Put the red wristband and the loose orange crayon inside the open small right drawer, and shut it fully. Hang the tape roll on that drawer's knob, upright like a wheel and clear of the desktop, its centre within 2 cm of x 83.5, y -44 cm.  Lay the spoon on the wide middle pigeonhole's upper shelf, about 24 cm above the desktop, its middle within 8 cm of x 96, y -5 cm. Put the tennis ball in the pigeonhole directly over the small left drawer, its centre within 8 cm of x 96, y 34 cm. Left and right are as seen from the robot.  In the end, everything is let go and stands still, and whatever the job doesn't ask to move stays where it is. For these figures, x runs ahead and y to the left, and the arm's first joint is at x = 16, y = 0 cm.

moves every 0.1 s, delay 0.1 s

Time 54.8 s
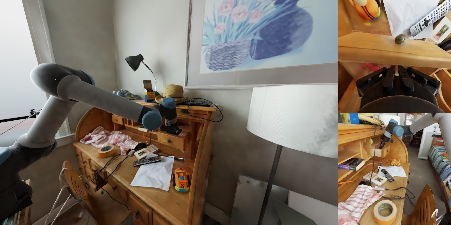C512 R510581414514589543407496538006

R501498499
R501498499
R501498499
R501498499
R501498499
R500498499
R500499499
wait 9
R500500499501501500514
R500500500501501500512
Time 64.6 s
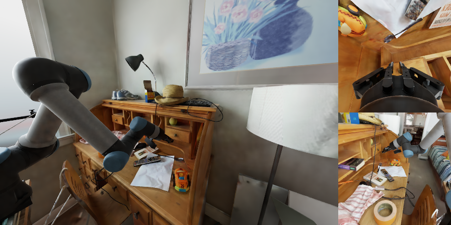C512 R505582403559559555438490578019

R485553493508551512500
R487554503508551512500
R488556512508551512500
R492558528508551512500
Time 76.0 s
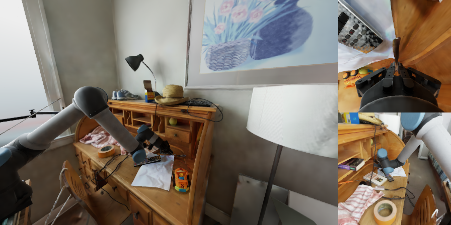C512 R506616414575566496527475593009

R453466466500489499491
R444456460499488498491
R439448460499490497491
R436444461498492496491
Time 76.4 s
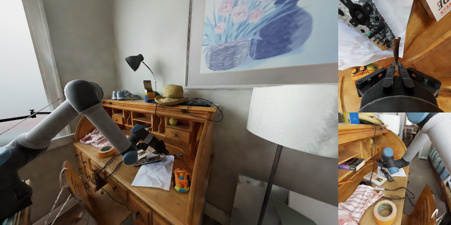C512 R497611408575566502519476595009

R434441466498493495491
R432440470498493494491
R429441480498491493491
R427443488498489493491
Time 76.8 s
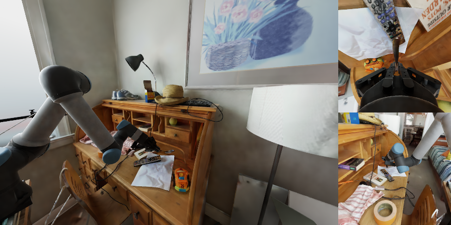C512 R483600400577564506513477596009

R425447502497486492491
R424450512497484492491
R423454524497482492491
R422457532497481492491
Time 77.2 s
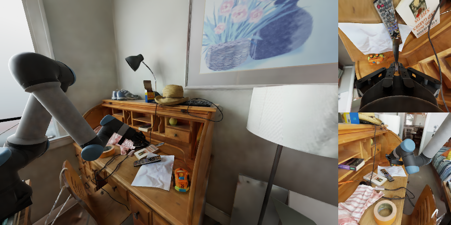C512 R463586399579559513500479598009

R422459537497480492491
R422460539497480491491
R423461542497479491491
R424461543496479491491
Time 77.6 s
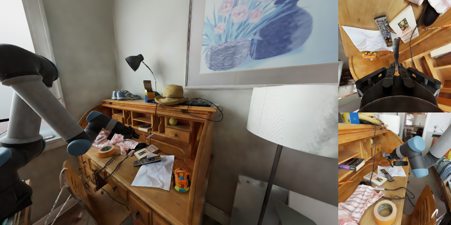C512 R445576407580555524483482597009

R428464550496478491491
R432466557496476490491
R441471566496475490491
R449475574496474490491
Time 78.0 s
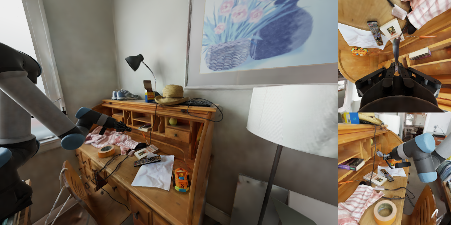C512 R427568418578550537465487593009

R467480581496476491491
R482483587497479491491
R504488587498485494491
R521493587499490496491
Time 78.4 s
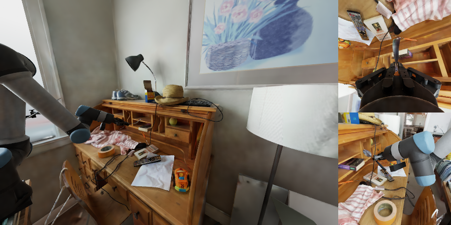C512 R418564437573546551446493584009

R534496585499494497491
R542498583499497498491
R542500575
R540502568
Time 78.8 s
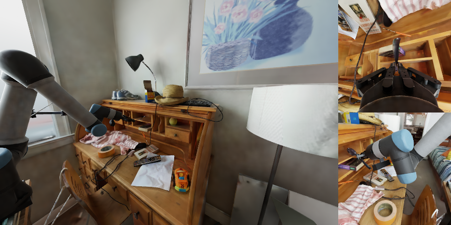C512 R422563455571544555441495581009

R532503554
R526504543
R517502529
R511501518
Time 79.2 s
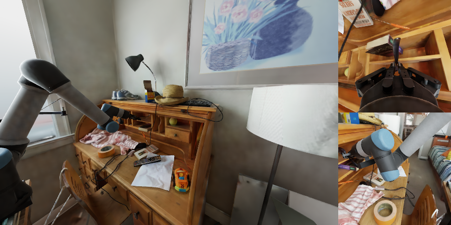C512 R431563470571544555441496580009

R506500510
R503499505
R502499503
R501499501
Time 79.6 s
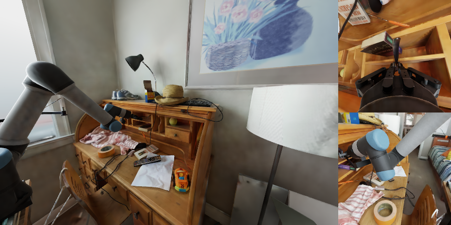C512 R433564474571544555441496580009

hold
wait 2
R501500500500500500527
R501500500500500500527
R501500500500500500527
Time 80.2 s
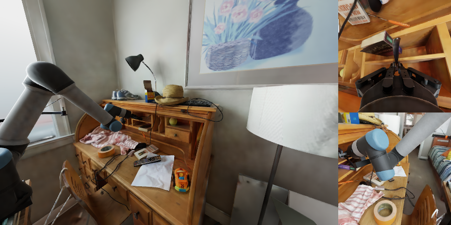C512 R434564474571544555441496580009

R500500500500500500527
R500500500500500500517
hold
hold
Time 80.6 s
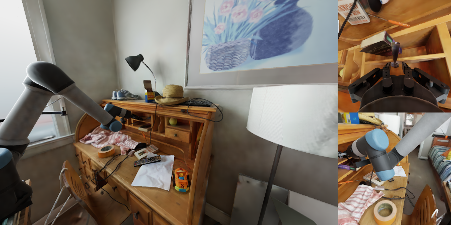C512 R434564474571544555441496580035

hold
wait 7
R493499495502500498500
R485499490503501496500
R477503485505501492500
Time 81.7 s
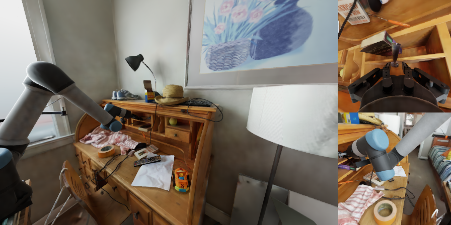C512 R433564474571544555441496580035

R470506481506502489500
R467512479508502485500
R465517477509502483500
R464521476510502481500
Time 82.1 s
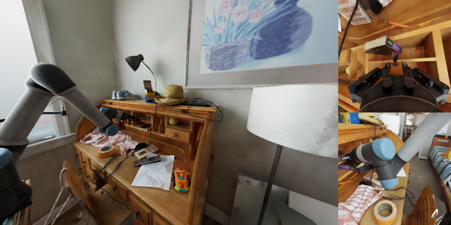C512 R428565470575535556441496581035

R463523476510502480500
R471519481508502485500
R479513487505501489500
R487508492503501494500
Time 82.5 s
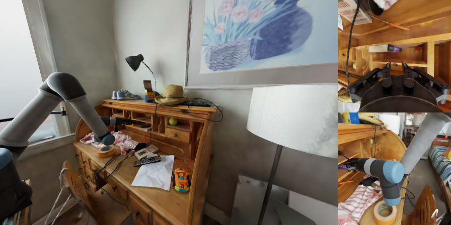C512 R420569465580518557442498582035

R492505496501500497500
R495503498
R497502499
R498502499
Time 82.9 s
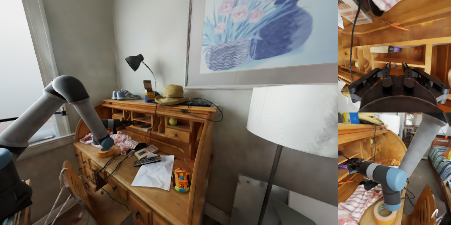C512 R418570464581514557443499582035

hold
hold
hold
hold
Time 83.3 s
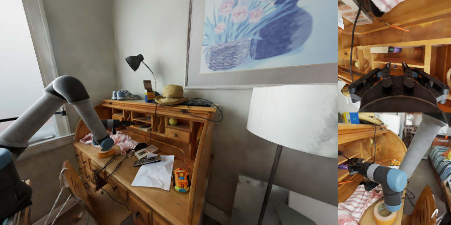C512 R417571463581514557443499582035

hold
R500499501500500500464
R500499500500500500464
R500499500500500500464
hold
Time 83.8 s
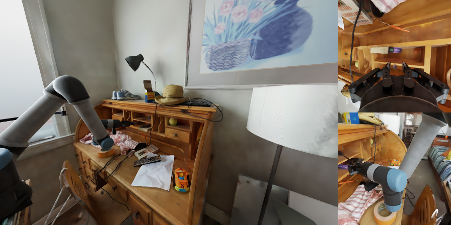C512 R417571463581514557442500582028

R500498500500500500478
R500498500500500500491
R500498500500500500491
R500498500501500500491
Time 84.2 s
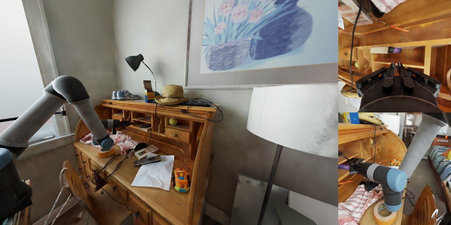C512 R417571463581514557442500582008

hold
hold
R500493501500504501491
R501486501499507502491
R503480510498515504491
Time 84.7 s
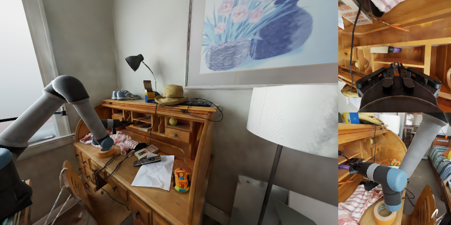C512 R417570463581514556443499582008

R504475518497521506491
R507477527496529508491
R509480532496535509491
R510487533496534508491
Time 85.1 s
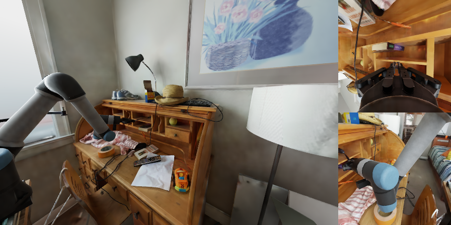C512 R419566467588520543457499590008

R511492533496531507491
R508496524497522505491
R505499517498514503491
R503501510499508502491
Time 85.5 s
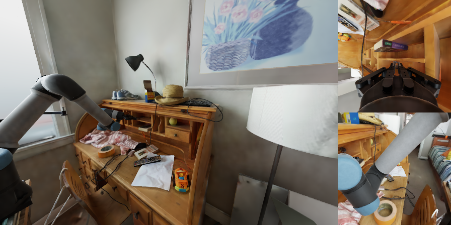C512 R421563474595527518481499598008

R501502505499504501491
R501503503
R500503502
R500503501
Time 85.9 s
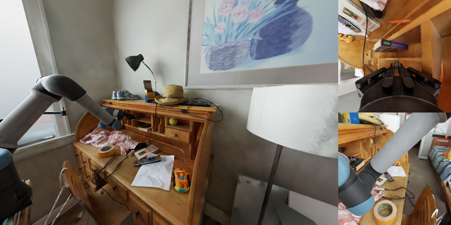C512 R422563476595528514486500599008

R500503501
hold
hold
hold
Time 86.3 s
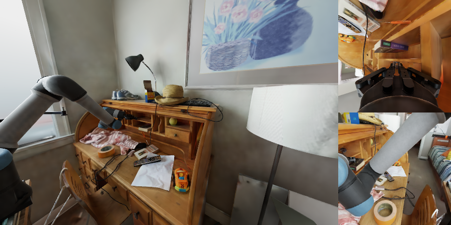C512 R422564476595528513486500599008

hold
hold
hold
R500499499500500500515
R500500499500500500515
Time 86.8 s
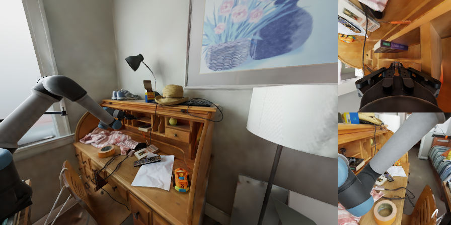C512 R422564476595528513486500599008

R500500499500500500515
R500500499500500500515
R500500500500500500507
R500500500
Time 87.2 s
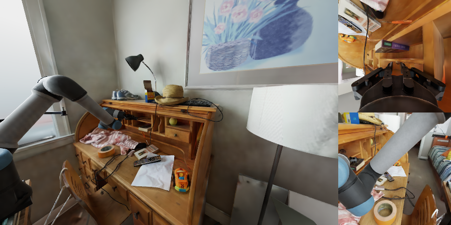C512 R422564475595528512487500599023

hold
hold
hold
hold
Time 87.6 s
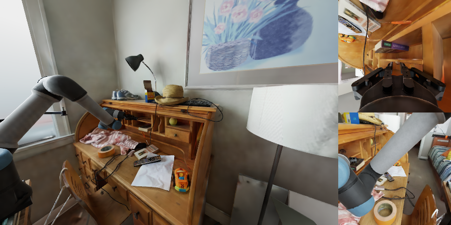C512 R422564475595528513486500599023

hold
R496497498
R491495497
R482492495
R473488493
R471486476501492498500
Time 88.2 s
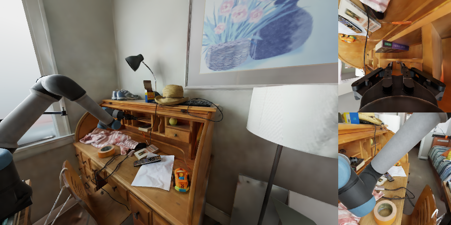C512 R421564475595528513486500599023

R472485460502484497500
R479486441503474496500
R486486428503467495500
R500487421503464494500
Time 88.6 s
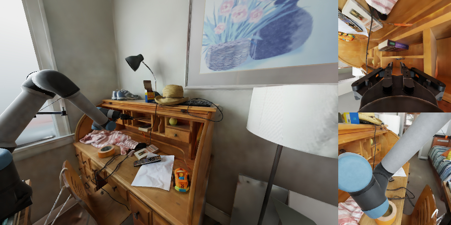C512 R415561466593527524475499597023

R510487417503463494500
R525489421503466494500
R537490425503469495500
R548492430502473495500
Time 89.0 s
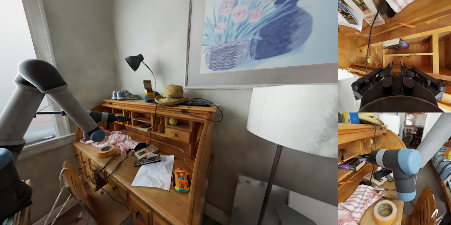C512 R417559450584523548451498587023

R556494434502476496500
R561495437501478496500
R565496438501480497500
R569496441501482497500
